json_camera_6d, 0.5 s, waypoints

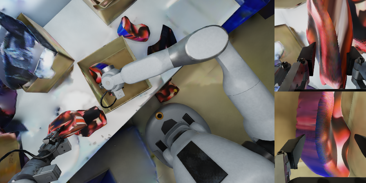R -180 -59 825, -29 -4 96, -85 46 -24, 78. L -347 182 625, -3 -41 91, 21 89 40, 36. Camera 926, -3 -4 -100
{"right": {"position": [-0.180, -0.059, 0.825], "rotation": [0.434, 0.885, 0.169, -0.854, 0.464, -0.235], "gripper": 0.078}, "left": {"position": [-0.347, 0.182, 0.625], "rotation": [0.978, -0.197, -0.061, 0.205, 0.891, 0.404], "gripper": 0.036}}

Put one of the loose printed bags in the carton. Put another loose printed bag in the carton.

{"right": {"position": [-0.169, -0.073, 0.704], "rotation": [0.384, 0.915, 0.123, -0.889, 0.403, -0.220], "gripper": 0.079}, "left": {"position": [-0.319, 0.133, 0.620], "rotation": [0.981, -0.189, -0.053, 0.194, 0.890, 0.413], "gripper": 0.000}}
